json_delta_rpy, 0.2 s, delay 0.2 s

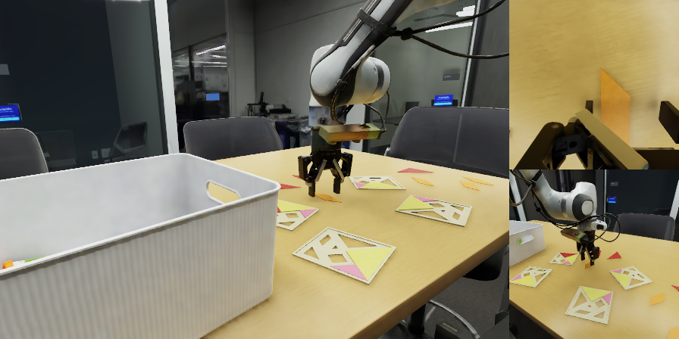R 585 46 18, -2 2 -100, 16 99 1, 68. Camera 26 535 273, 86 -45 -26, -47 -88 -2

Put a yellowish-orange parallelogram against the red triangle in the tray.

{}
